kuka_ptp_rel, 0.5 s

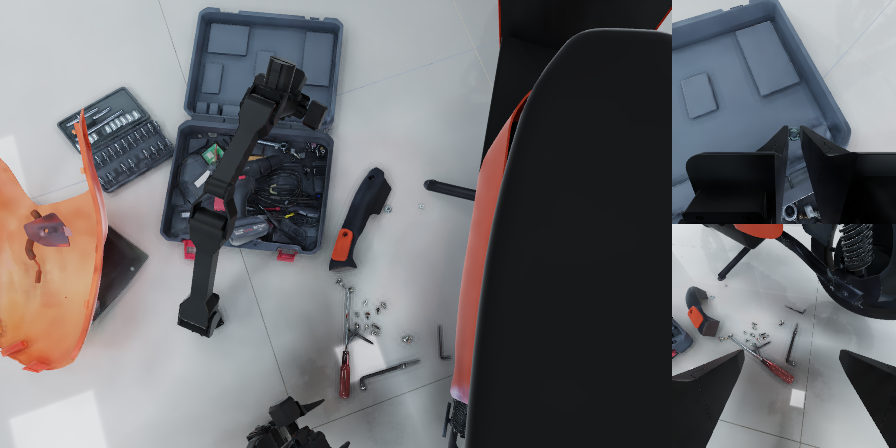R joints -1 36 64 -68 -2 -1, 177 -162 273, 76 2 -65, 2 -100 -1, 86. L joints 37 135 125 -46 4 6, 480 515 112, 49 29 -82, 51 -86 0, 8. Camera 296 23 1217, 9 15 -98, 86 -51 0

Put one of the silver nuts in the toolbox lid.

L: PTP_REL {A1 6.37, A2 7.94, A3 4.40, A4 1.50, A5 -3.99, A6 -5.04}
L: GRIP(0.0)
